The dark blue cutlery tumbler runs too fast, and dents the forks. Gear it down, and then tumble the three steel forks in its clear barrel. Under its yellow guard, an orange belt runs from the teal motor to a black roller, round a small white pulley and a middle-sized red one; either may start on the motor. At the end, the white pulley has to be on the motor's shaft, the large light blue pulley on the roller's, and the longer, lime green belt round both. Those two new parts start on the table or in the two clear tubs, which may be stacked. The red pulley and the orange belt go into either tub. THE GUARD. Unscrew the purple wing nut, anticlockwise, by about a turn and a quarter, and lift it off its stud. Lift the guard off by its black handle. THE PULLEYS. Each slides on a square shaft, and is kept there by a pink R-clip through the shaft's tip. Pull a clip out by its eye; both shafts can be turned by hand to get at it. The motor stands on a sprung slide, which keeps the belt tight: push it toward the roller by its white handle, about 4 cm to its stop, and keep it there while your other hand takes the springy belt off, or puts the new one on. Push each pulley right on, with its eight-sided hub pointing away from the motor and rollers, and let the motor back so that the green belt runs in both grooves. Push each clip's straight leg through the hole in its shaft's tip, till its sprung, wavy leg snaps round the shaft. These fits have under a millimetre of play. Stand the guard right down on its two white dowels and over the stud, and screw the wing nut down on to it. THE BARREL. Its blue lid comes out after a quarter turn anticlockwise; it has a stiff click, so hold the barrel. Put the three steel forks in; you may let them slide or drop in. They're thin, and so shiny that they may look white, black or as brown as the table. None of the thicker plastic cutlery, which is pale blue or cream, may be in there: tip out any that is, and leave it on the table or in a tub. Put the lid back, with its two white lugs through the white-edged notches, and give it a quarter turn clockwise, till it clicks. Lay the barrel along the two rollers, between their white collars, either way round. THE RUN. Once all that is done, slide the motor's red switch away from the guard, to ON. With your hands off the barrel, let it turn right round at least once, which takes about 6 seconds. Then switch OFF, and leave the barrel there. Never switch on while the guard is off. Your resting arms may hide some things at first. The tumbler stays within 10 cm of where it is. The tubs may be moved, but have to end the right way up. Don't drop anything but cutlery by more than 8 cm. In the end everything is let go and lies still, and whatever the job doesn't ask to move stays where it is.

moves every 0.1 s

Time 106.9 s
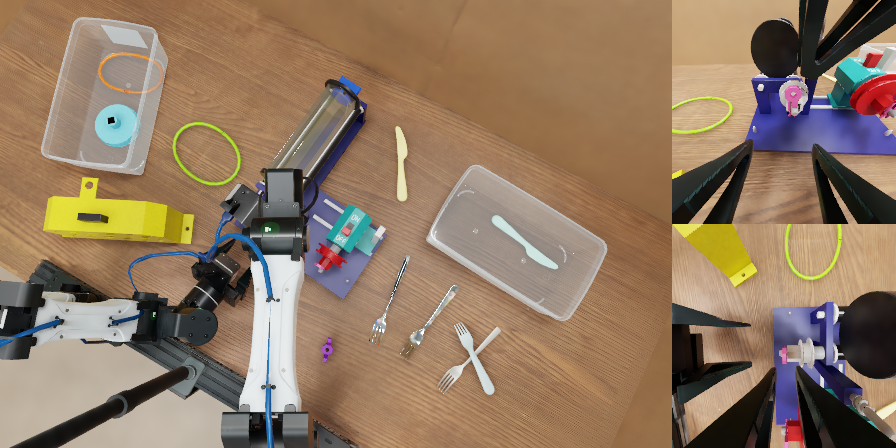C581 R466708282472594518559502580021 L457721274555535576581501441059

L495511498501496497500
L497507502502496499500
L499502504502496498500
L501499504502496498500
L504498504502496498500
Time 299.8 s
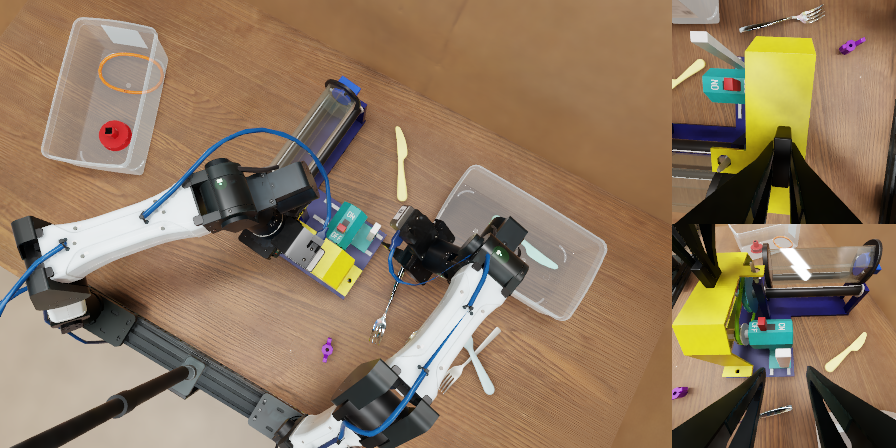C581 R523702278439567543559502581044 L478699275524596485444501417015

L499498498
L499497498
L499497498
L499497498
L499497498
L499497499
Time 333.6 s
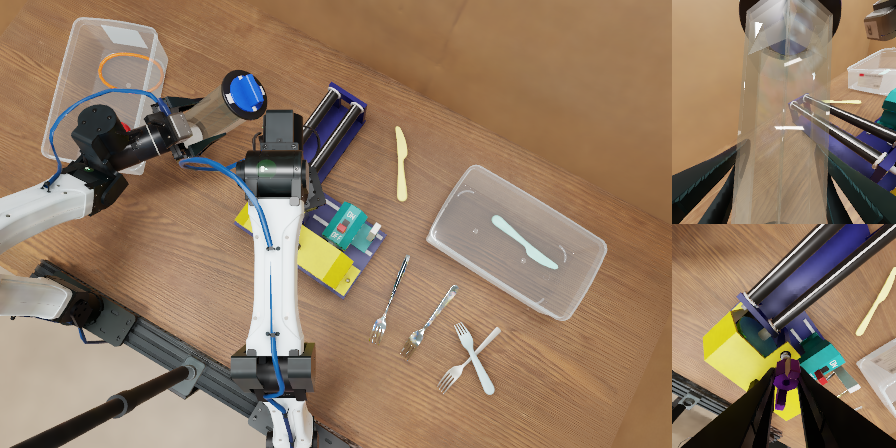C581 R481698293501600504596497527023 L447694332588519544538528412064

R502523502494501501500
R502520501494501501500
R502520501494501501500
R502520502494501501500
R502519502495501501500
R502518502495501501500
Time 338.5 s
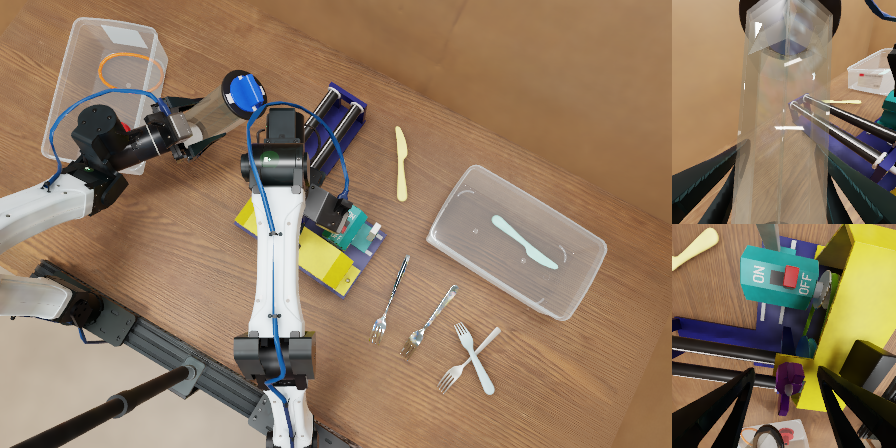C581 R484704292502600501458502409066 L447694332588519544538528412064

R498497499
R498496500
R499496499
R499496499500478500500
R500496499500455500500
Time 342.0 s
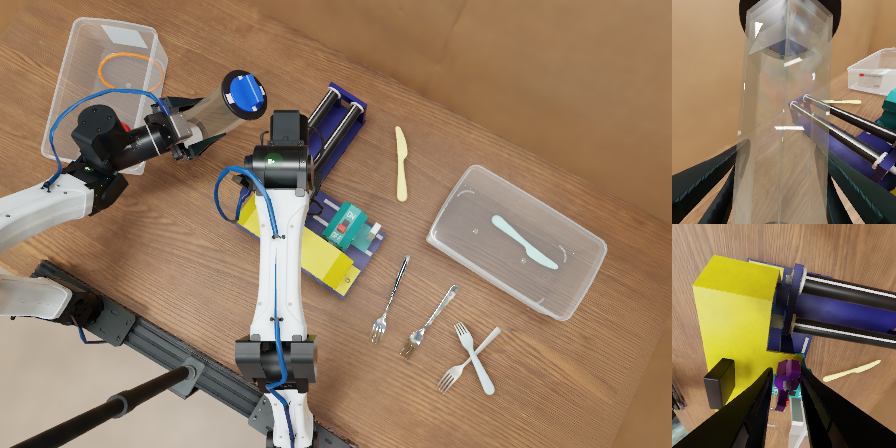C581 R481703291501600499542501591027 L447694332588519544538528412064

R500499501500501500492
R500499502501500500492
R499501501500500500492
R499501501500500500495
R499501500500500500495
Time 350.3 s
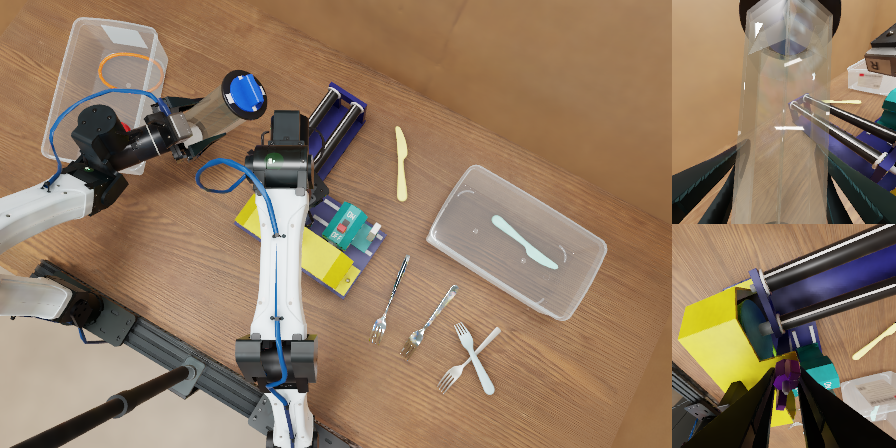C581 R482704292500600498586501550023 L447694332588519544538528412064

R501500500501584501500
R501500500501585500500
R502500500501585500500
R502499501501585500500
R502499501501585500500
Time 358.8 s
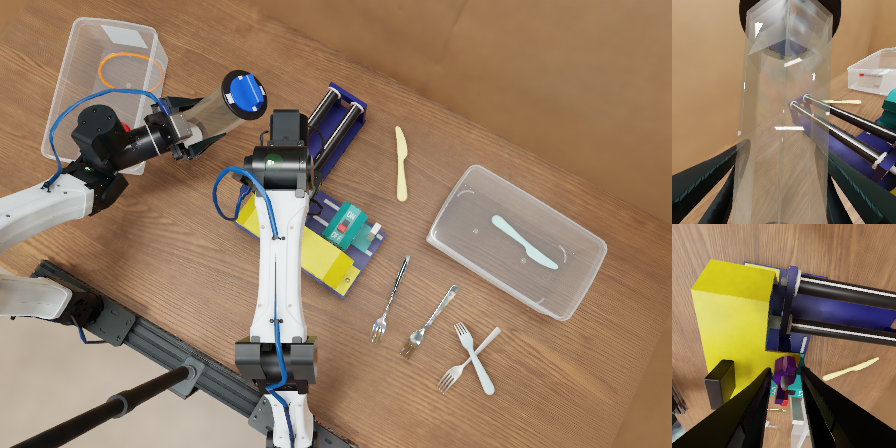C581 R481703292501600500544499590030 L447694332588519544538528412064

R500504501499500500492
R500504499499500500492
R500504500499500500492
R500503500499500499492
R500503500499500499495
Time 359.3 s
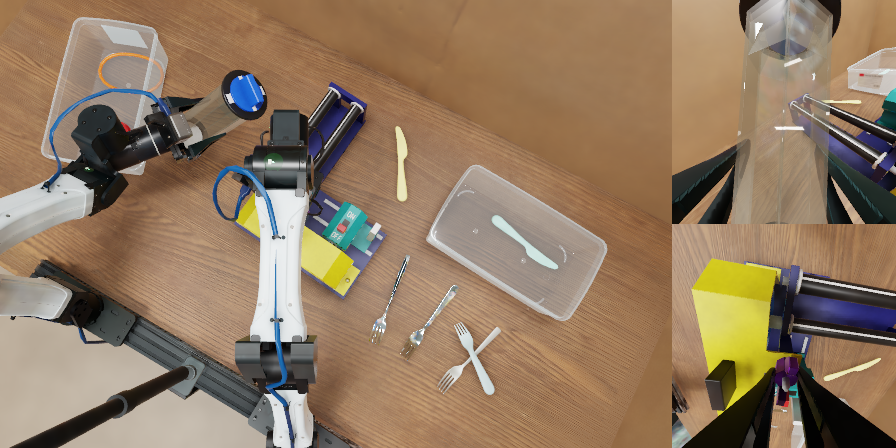C581 R481703292501600500544500590023 L447694332588519544538528412064

R501503500499501500495
R501503500500501500506
R501502500
R500503500
R500502500
R500502500
R500502500
R500502499
R500502499
R500502499499507500500
R500502499499514500500
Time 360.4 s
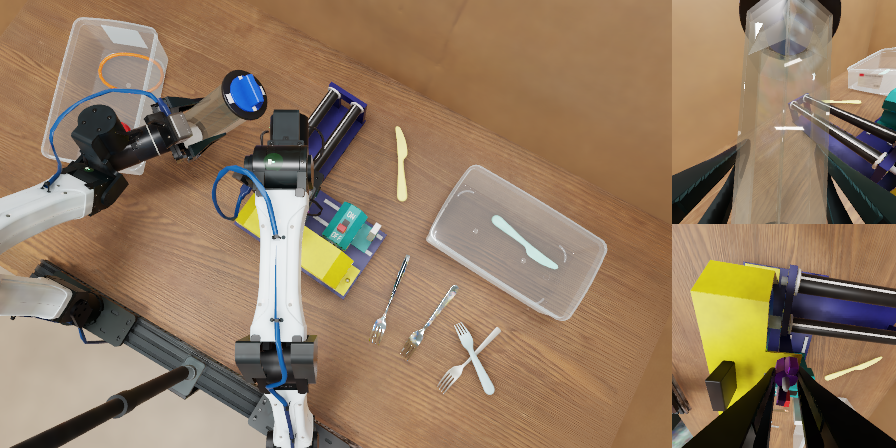C581 R481703292501600499547500588023 L447694332588519544538528412064

R500502500499519500500
R501502500500523500500
R500500500500500500500
R500500500500500500500
hold
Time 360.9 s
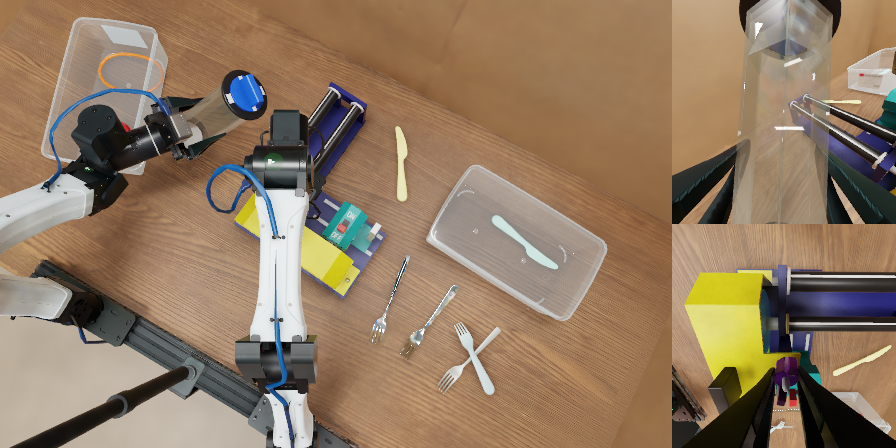C581 R481703292501600499557500582023 L447694332588519544538528412064

hold
R500500500500499500537
R500500500500499500537
R500499498500498500518
R500497498
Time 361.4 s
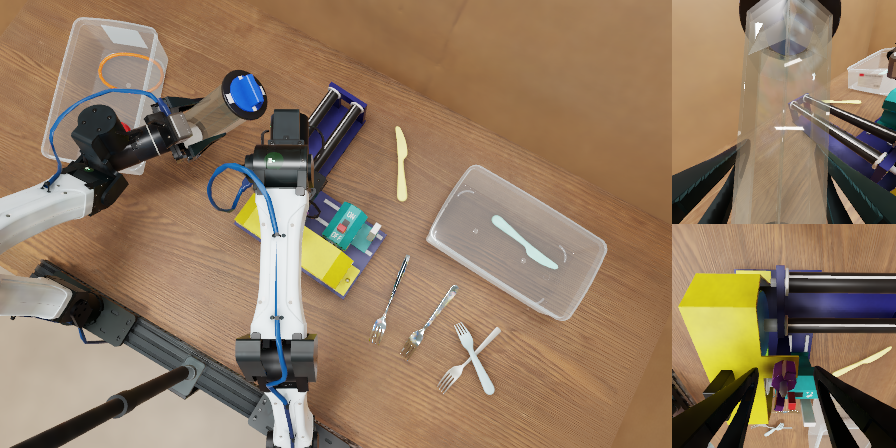C581 R481704292501600499557500582059 L447694332588519544538528412064

R500497498
R500495499
R500488499502500500500
R500480499505500500500
R500473501507500500500
R500466501509500500500
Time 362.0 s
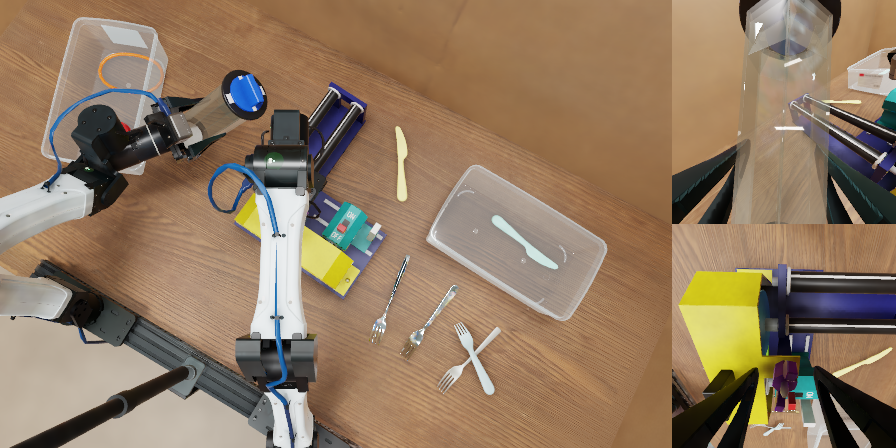C581 R481704292501600499556500583059 L447694332588519544538528412064

R499455501512501501500
R498445502514502502500
R492438496516506507500
R486438490517510512500
R488452489513510511500
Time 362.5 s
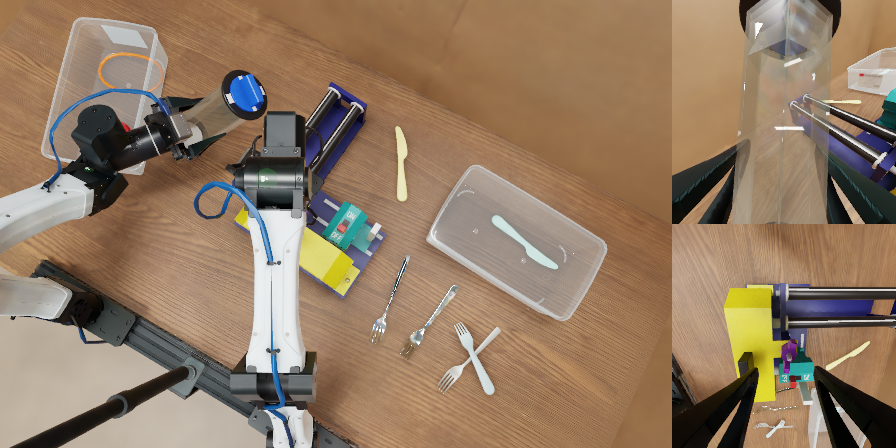C581 R479689290496599511559493580059 L447694332588519544538528412064

R487458485510513514500 L500497488505506498490
R486464484508515516500 L501495477510511497490
R484463481507517519495 L503496465512514497490
R483457480508518521495 L503500458510515498490
R484456480508519522492 L503496457510514498490
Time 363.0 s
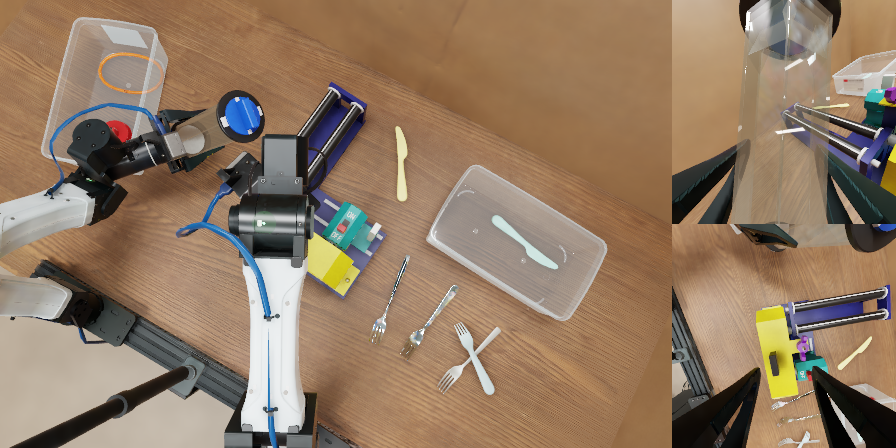C581 R474676284481596522572498569053 L447693325593510536530537412064

R484459480507519522492 L503491457510512497490
R484462480506519523492 L504489456510512497490
R484463480505519523492 L504492456509511498490
R484462480505519523494 L503494458509510498490
R484462479505519523500 L503495459509510498490
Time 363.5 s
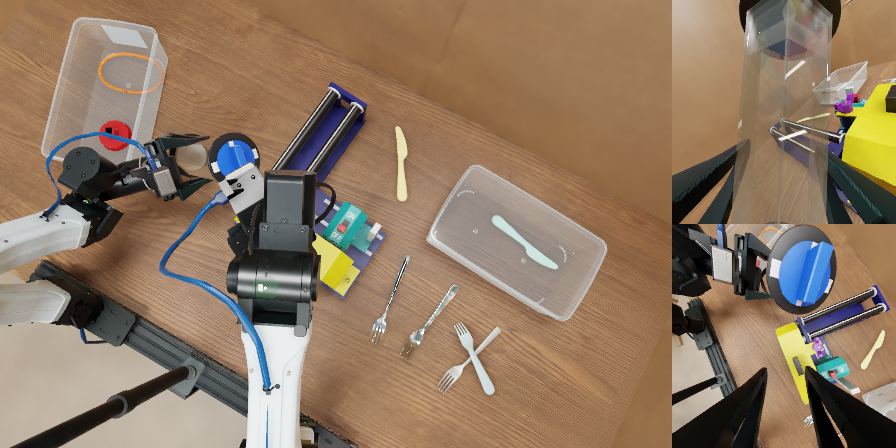C581 R469664278465586536584512552040 L448688310597501524521548415064

R486461478504518523500 L502496461508510499490
R489463478503516521500 L502497464507509499490
R491468482503514518500 L501498470507507499490
R491478487501510513500 L501499474506506499490
R492486491500506510500 L500501477505505499490
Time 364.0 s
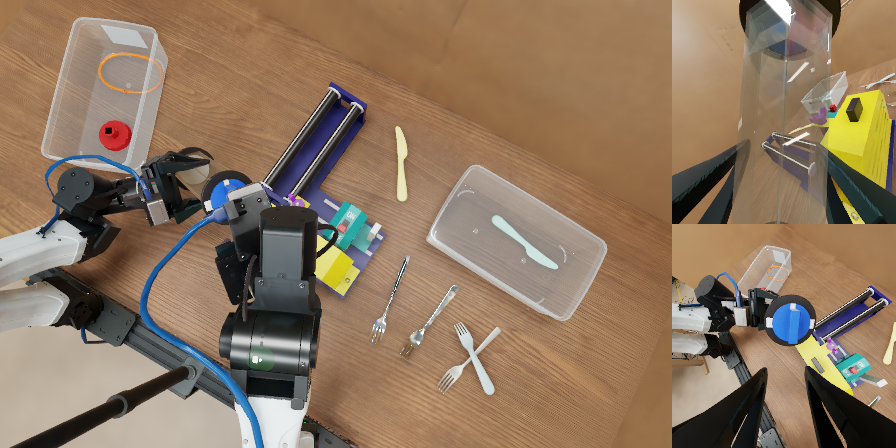C581 R466653272457577547588526539040 L448685299599496514514556418064

R494491494500504507500 L500502479504505499490
R494493495501503506500 L500502482503504500490
R494491494502503504500 L500503484502503500490
R495490494502502504500 L499503487502502500490
R495492496502502503500 L499505491
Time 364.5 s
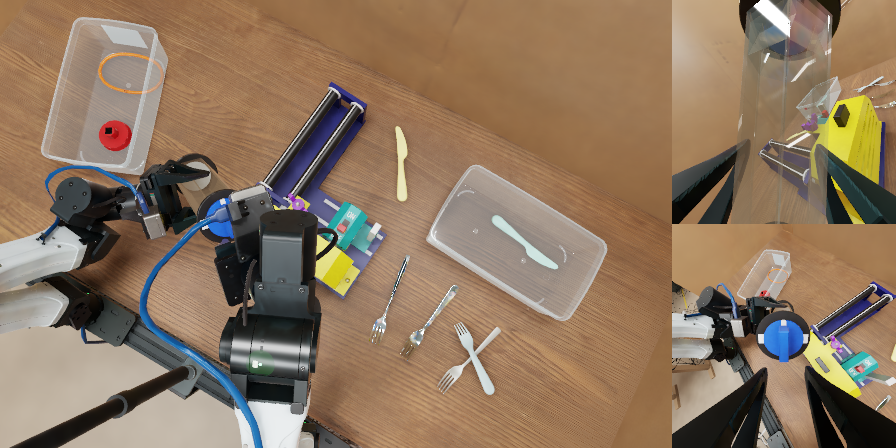C581 R466653272456576548589529536040 L449684294599493509511559420064

R494496499502501503500 L499505493
R493498499 L499504495
R493497497 L499504495
R493494496 L499504495
R495492495 L500503496
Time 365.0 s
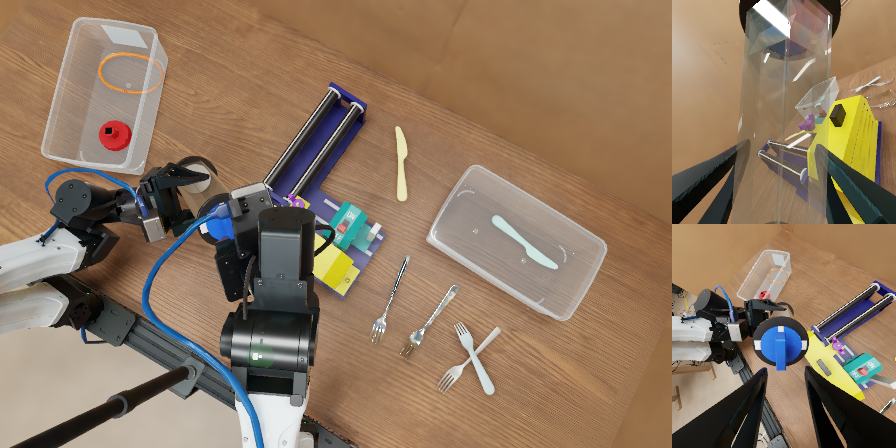C581 R465655273455576548588530536040 L448685293599494508510559420064

R495491495 L500502498
R496491495
R496491495
R496492496
R497495498
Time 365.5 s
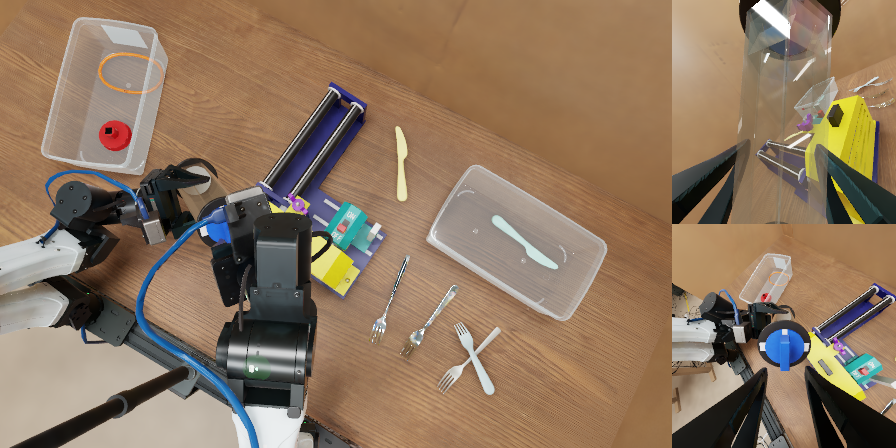C581 R464653271455574549588530536040 L448685292600494507510559420064

R498498500
hold
hold
R497505504
R495511506500501501500
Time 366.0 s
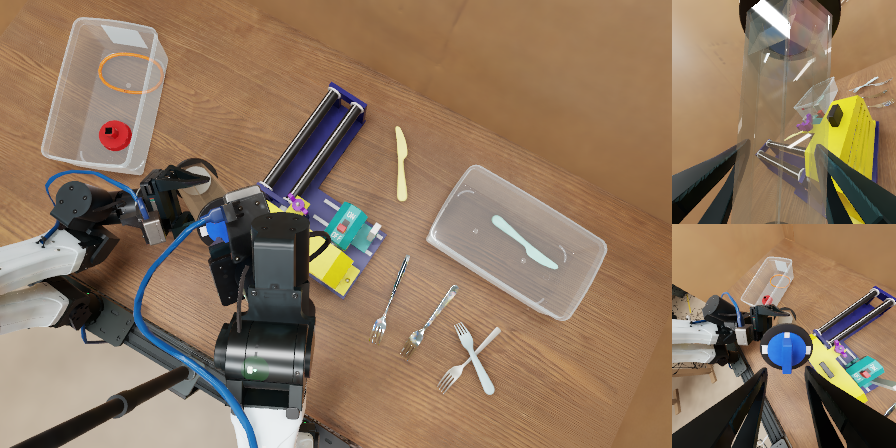C581 R463653273454573550588531536040 L448685292600494507509559420064

R494517506
R495517505497502501500
R497510502
R498508502
R499508503
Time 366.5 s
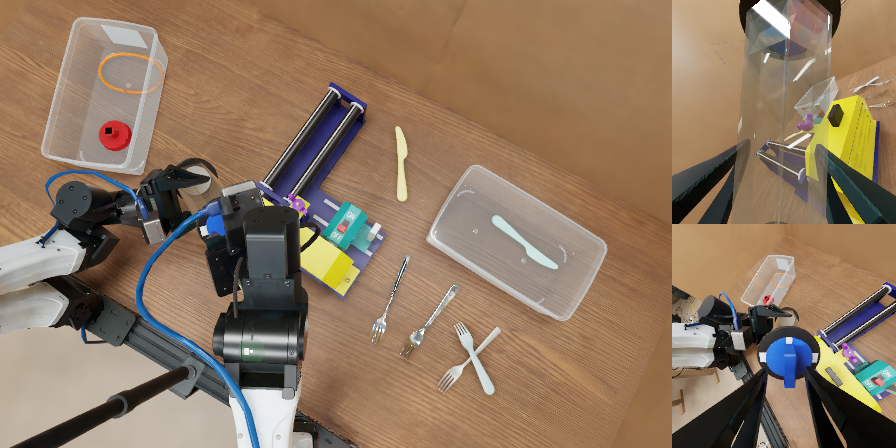C581 R460658275452572549587533536040 L448685292600494508510559420064

R499509504
R499509504
R499509504
R500511504
R501510503499502498500
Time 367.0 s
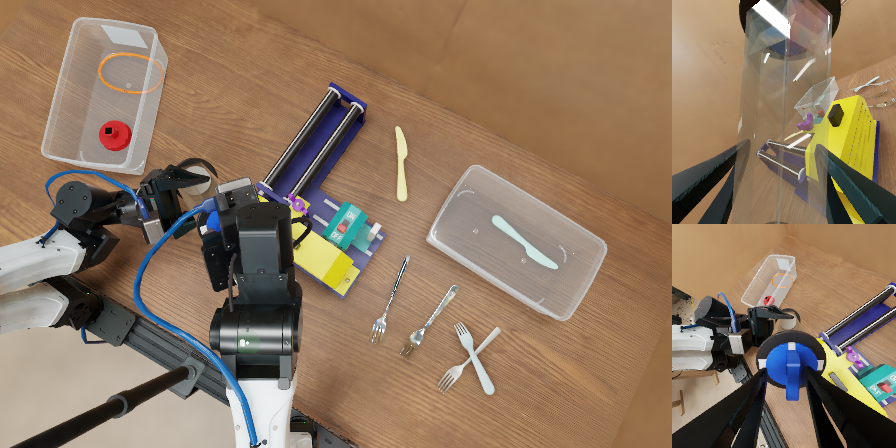C581 R458660276452572550587533536040 L448685292600494508510559420064

R503508502499502498500
R503505501
R504503501
R503503500
R503503500
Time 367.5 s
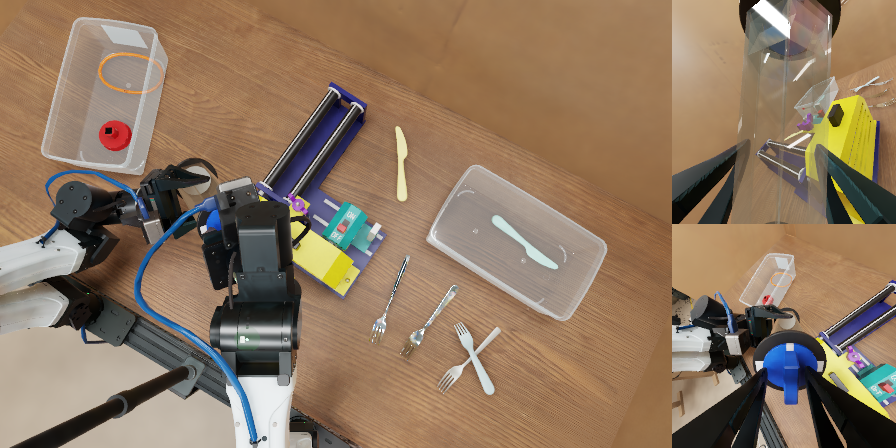C581 R458661277452573550588533535040 L448685292600494508510559420064

R503502500
R502501500
hold
hold
R500500500500500500460
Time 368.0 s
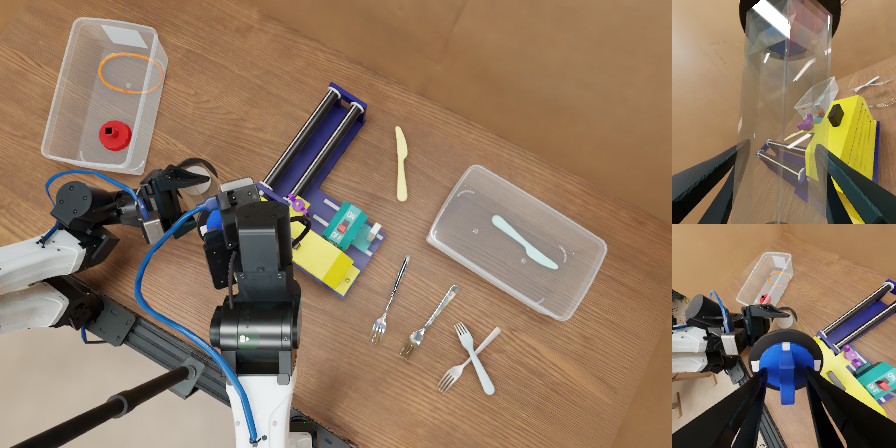C581 R459662277454573550588532534027 L448685292600494508510559420064

R500500500500500500460
R500500500500500500486
R500499500500500500488
R500499500500500500488
R500499500500500500488
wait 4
R500499500508487491490
R500499500517474482490
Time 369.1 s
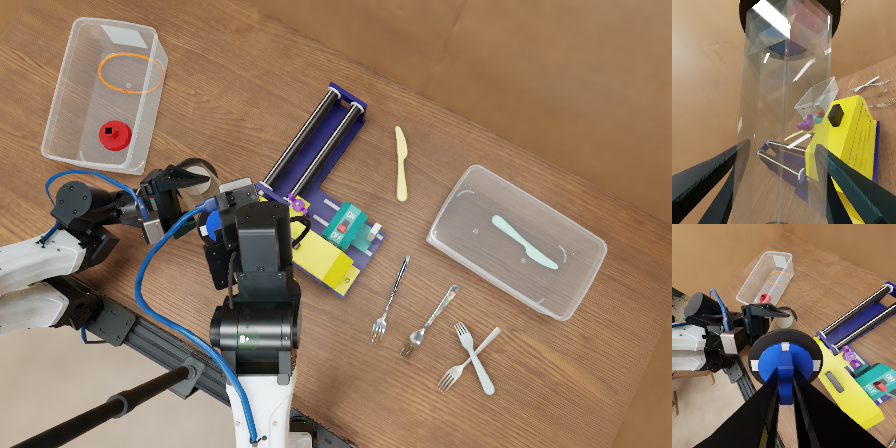C581 R459662277454574550588528539012 L448685292600494508510559420064

R500499500524463474490
R500499500528457470490
R500499500530454468490
R500500500531451467490
R500500501532451466490
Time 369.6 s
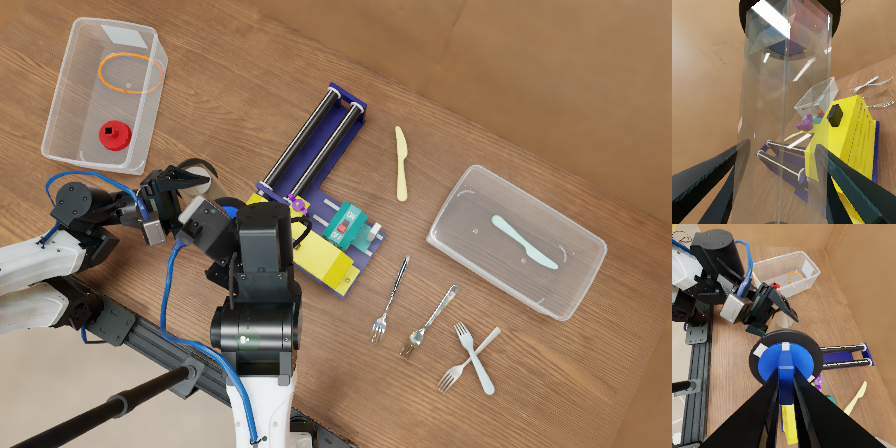C581 R459662276455574550559483579013 L448685292600494507510560420064

R500499501532451466490
R500499502531451466490
R500499502531451467490
R500499502523464476490
R500499503515477485490
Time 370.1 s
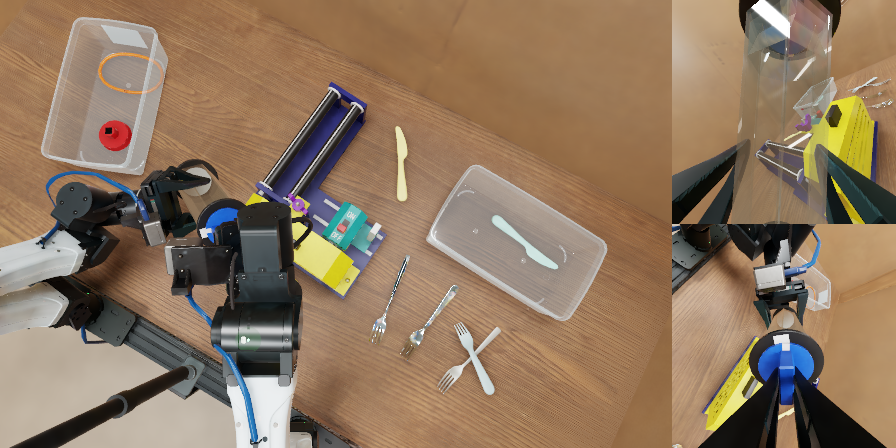C581 R459663275456574550501444583013 L449685291600494507509560420064

R499499503508487492490
R500499503504493496490
R499499503503496498490
R499499504502497499490
R500499503
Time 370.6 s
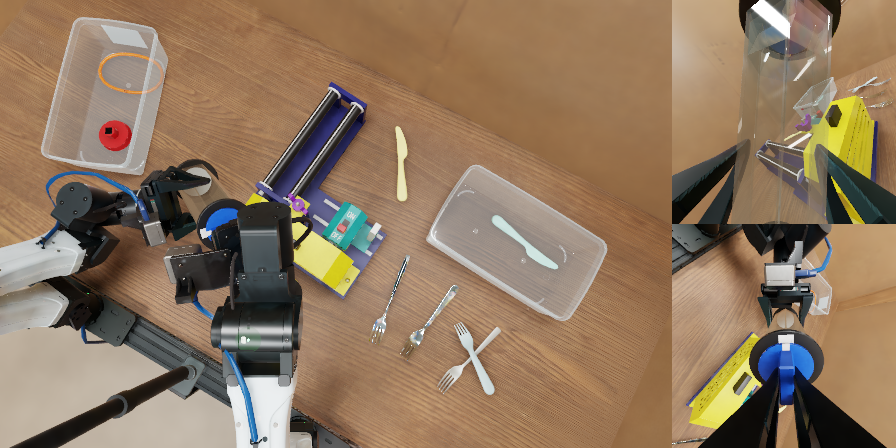C581 R459663275456574550491441580013 L449685292600494507509560420064

R500499503
R499499503
R499499502
hold
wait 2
R501498500499501502508
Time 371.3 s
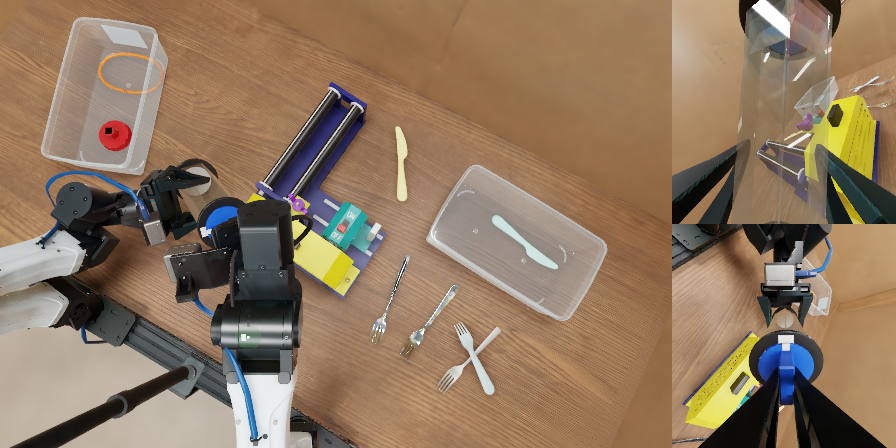C581 R459663275456574550490440579013 L449685292600494508510559420064

R503497499499502502500
R503496498
R503495497500500501500
R503494497501499500500
R503494497502498499500
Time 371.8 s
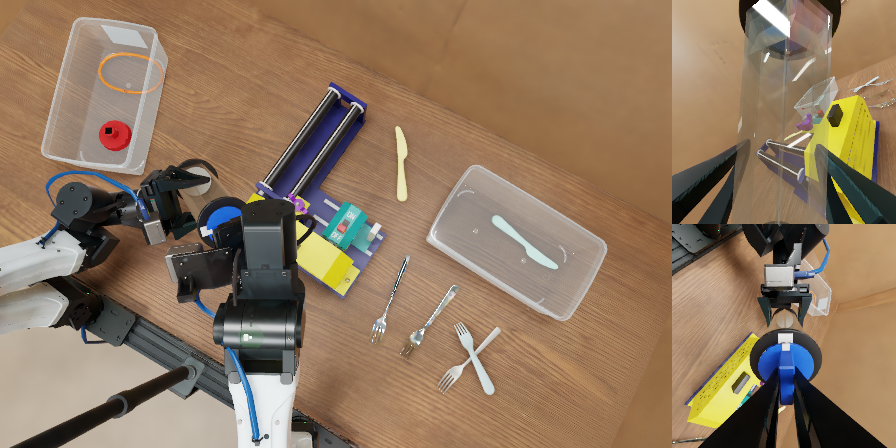C581 R460662275455574550491441580013 L449685292600494508510559420064

R504493495
R505491494501500500500
R506489493
R507488492500502501500
R506491494
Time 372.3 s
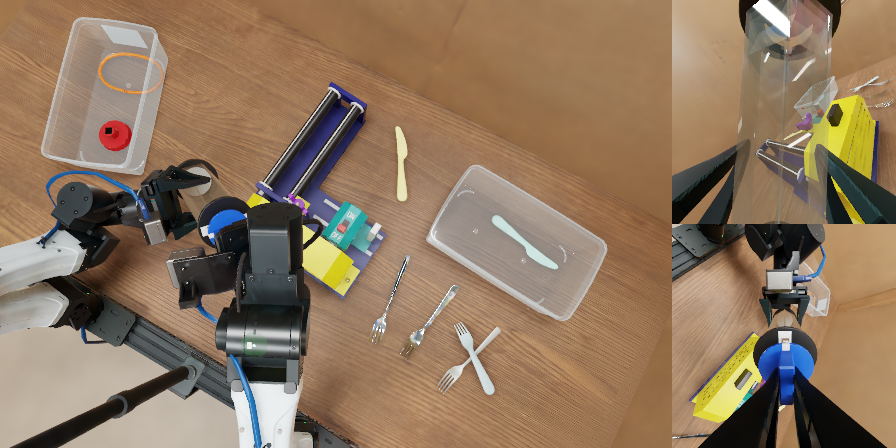C581 R461659273454574549491441580013 L449686292600494508510559420064

R505494496
R503497497
R503498497
R503498497
R503498497
R503498497
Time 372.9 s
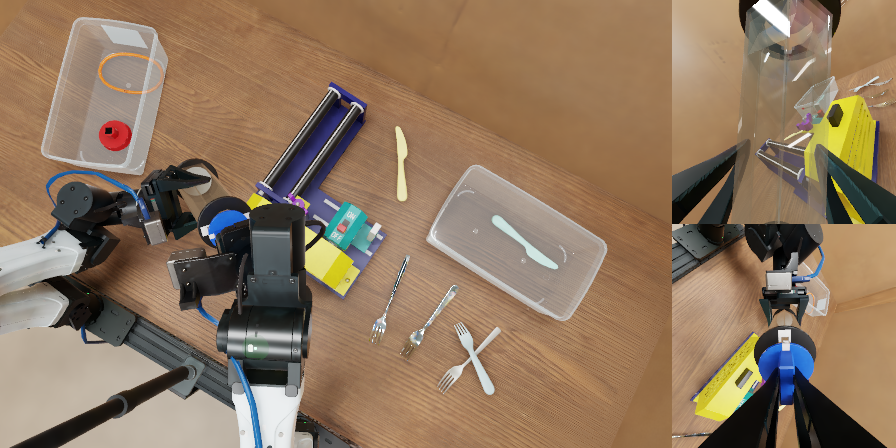C581 R461658273454574549492441580013 L449685292600494508510559420064

R503498498
R502497498
R501498498
R501497498
R501498499
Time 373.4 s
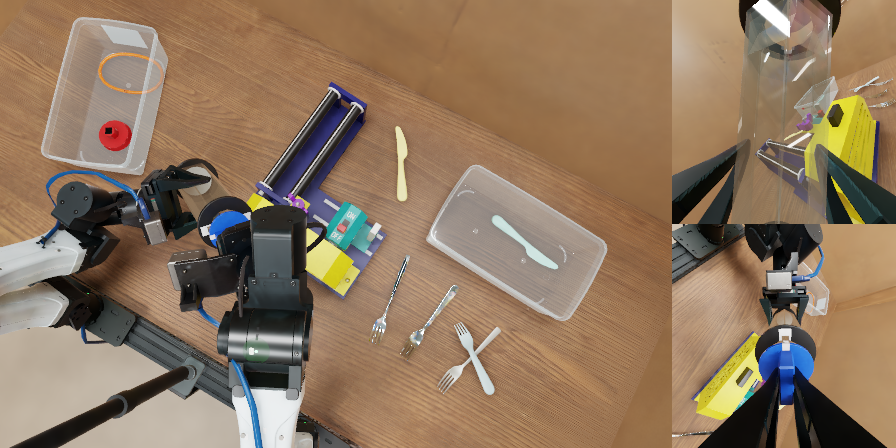C581 R462658272454574550492441580013 L449685292600494508510559420064

hold
hold
hold
hold
R506496493499501500500
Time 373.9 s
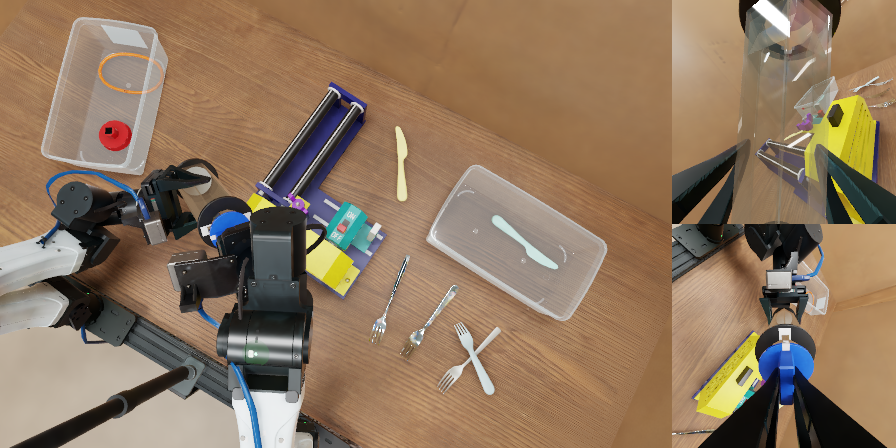C581 R462658272455574550492441580013 L449685292600494508510559420064

R513492485498503500500
R517501479496508499500
R517512476495511499500
R513521478492511499500
R515533480488514500500
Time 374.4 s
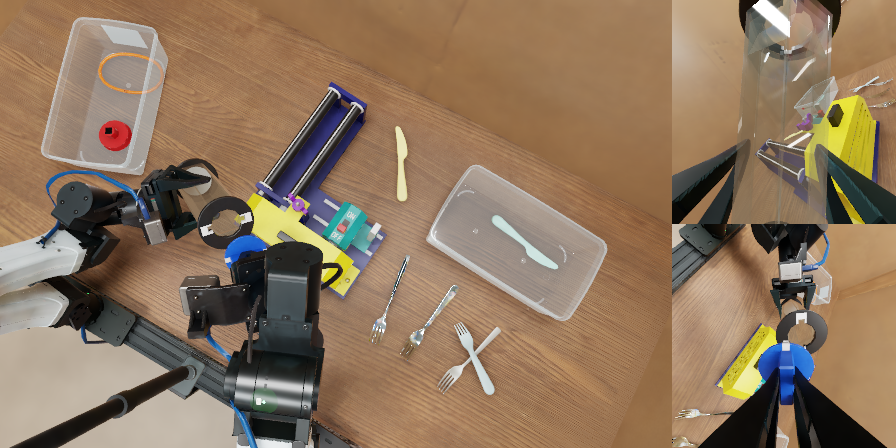C581 R468658263462576552499444583013 L449685292600494508510559420064

R517542481485517501500
R515538484486515501500
R515537483487516500500
R516540481486518500500
R514535484488516500500
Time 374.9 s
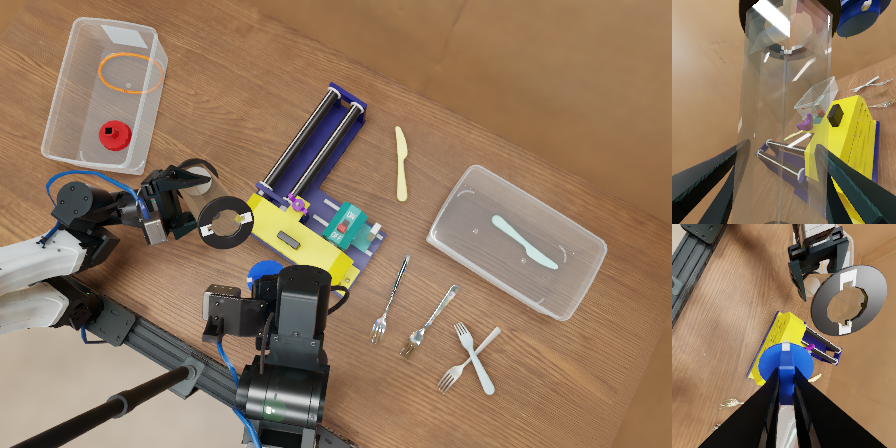C581 R473670255471584547515456588013 L449685292600494508510559420064

R514537485487517500500
R515541484486518501500
R512537486487515501500
R513538486487517500500 L502492501497500499490
R513541484487518500500 L504484501494500497490
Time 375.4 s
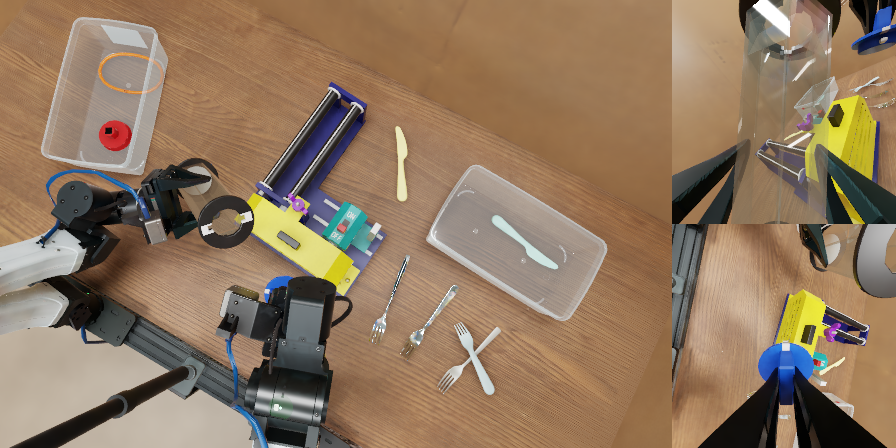C581 R478680250480589541531466589013 L449685292600494508510559420064

R512536485488516500500 L503484500495500497490
R513537484487517500500 L504481499493501496490
R514541482487519500500 L506481499490501496490
R511537484488516500500 L506484499491500497490
R512538483487516500500 L506482499490499497490
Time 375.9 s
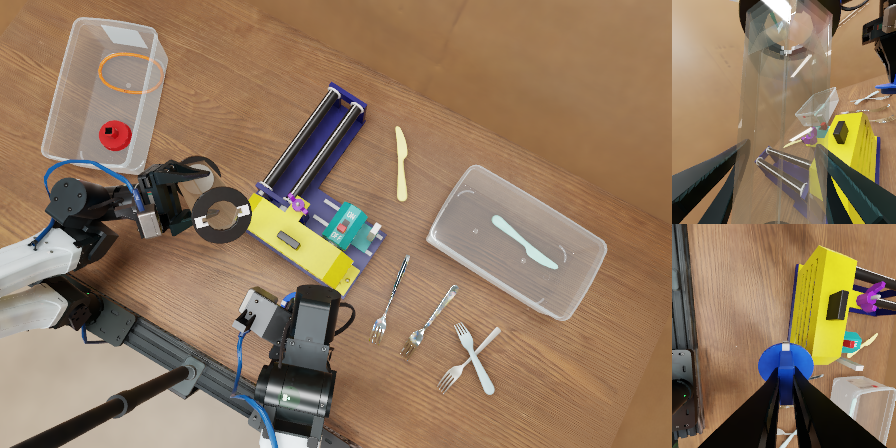C581 R482692244488594532548477585013 L450678292599491506510553416064

R514540482487518500500 L508481499490499496490
R511537482488515500500 L507483500491498496490
R511538481488516500500 L508482499491498496490
R512541480487518499500 L509482498490498496490
R511538481488516500500 L508483498492498496490
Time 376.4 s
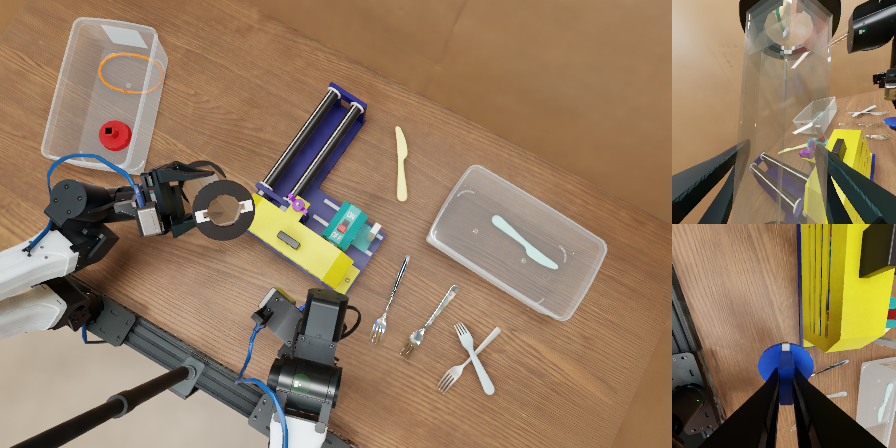C581 R487704239494597522563487576013 L454672290599488506511545411064

R511540480487516500500 L509482498492497496490
R512543479486517500500 L510482498491497496490
R510541479486515500500 L509484498492497496490
R510543478486516500500 L510486497492497495490
R511544477486517500500 L512490495491497495490
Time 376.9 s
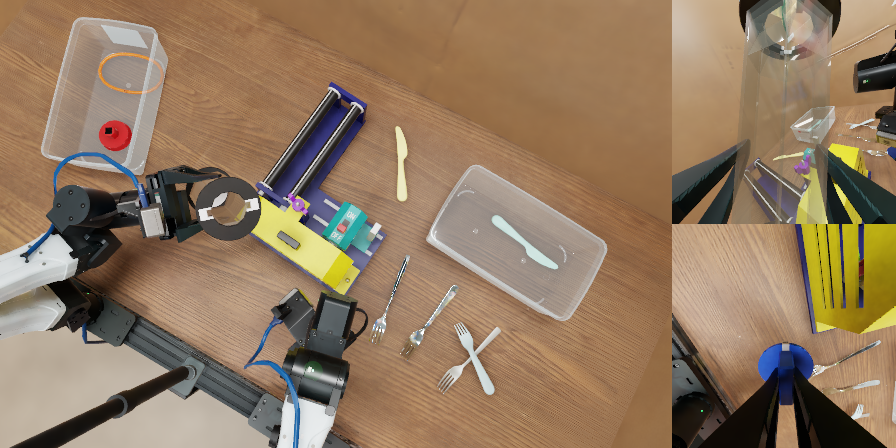C581 R492716234498599513577493564013 L458668287599486507512537408064

R509542476486516500500 L512493495491497496490
R506539478487513500500 L512497495491497496490
R504535482489510500500 L513501496491496496490
R503533482490508501500 L512505497491497497490
R501530483491506501500 L508508501492497499490
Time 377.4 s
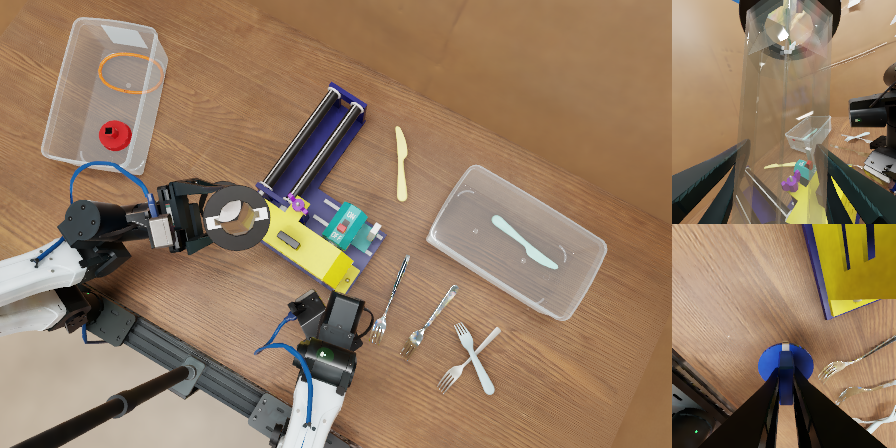C581 R495726231500600504584498554013 L462666283598481507513530406064

R499527485493504501500 L504508504494496500490
R497525486493503501500 L502507504496497500490
R497520486493502501500 L502507503496497501490
R497519486494502501500 L502508502496498501490
R497519487494501501500 L502508502496498501490
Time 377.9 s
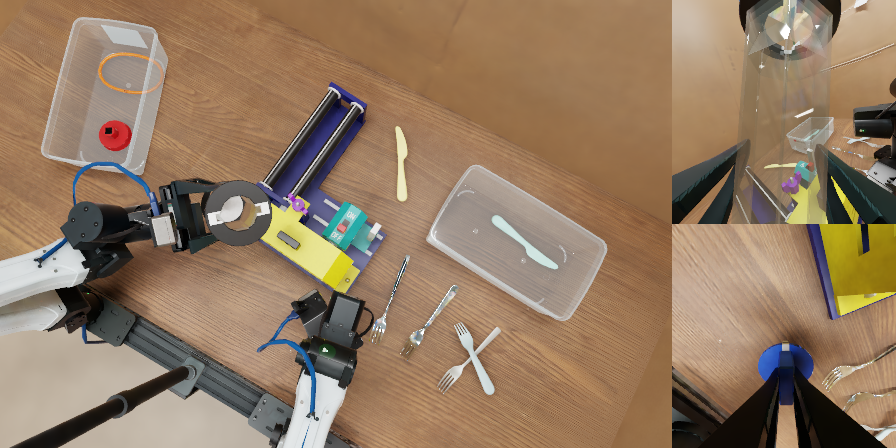C581 R495731231500600504585498552013 L463666284597480510516528405064

R496521486494501501500 L501508502497499501490
R496522486494501501500 L500506501
R496520485494501501500 L499504499
R496516485493501502500 L499504499
R496514486493501502500 L499504498
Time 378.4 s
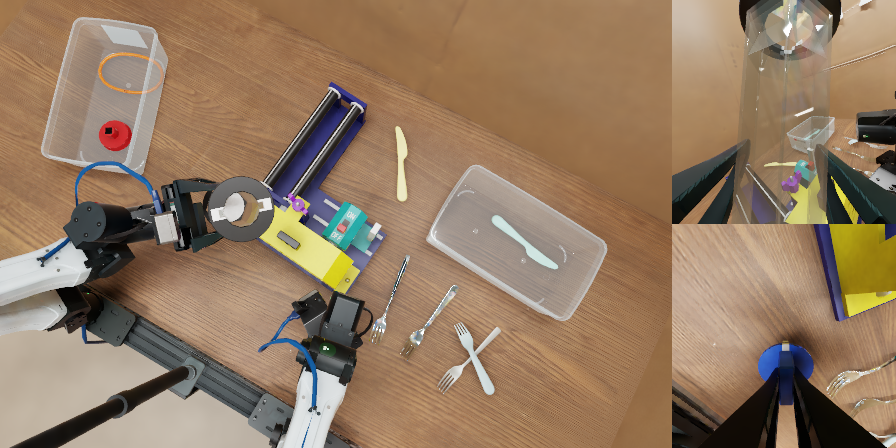C581 R495734231500600503585498552013 L463666284597480512517526405064

R496512487494501501500 L499504498
R496511487495501501500 L500504499
R497511487495501501500 L500502499
R497509490496501501500
R498506494497501501500
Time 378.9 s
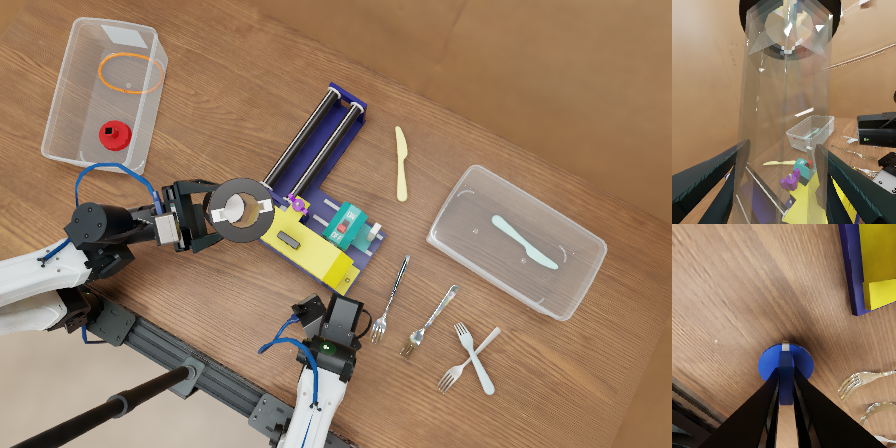C581 R494736228499600499586501552013 L463667284598481512516526405064

R499503497
R500502498
hold
hold
hold
hold
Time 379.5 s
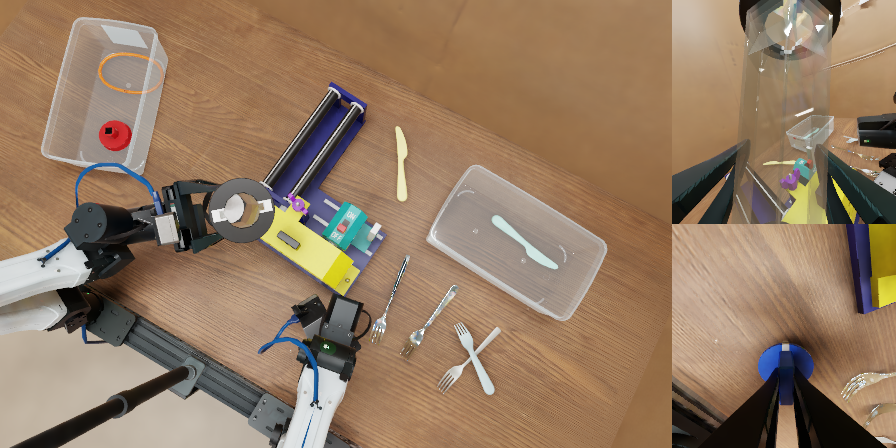C581 R494737227499600499586502551013 L463667284598481512516526405064

R500500500500500500527
R500500500500500500527
R500500500500500500513
hold
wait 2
R500489500
